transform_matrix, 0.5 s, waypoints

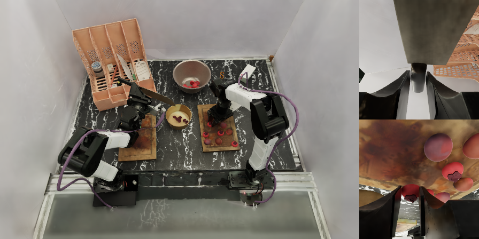R 280 -157 51, -3 0 -100, -88 -47 3, 26. L 379 208 229, 99 -16 4, 9 30 -95, 22. Camera -203 23 971, 48 -1 -88, -4 -100 -1
right matrix: 0.473 -0.880 -0.034 0.280 -0.881 -0.474 0.002 -0.157 -0.018 0.029 -0.999 0.051; gripper: 0.026
left matrix: -0.136 0.090 0.987 0.379 -0.940 0.304 -0.157 0.208 -0.314 -0.948 0.043 0.229; gripper: 0.022

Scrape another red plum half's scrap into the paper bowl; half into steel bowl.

right matrix: 0.329 -0.944 -0.039 0.323 -0.940 -0.331 0.084 -0.101 -0.092 0.009 -0.996 0.111; gripper: 0.024
left gripper: 0.000
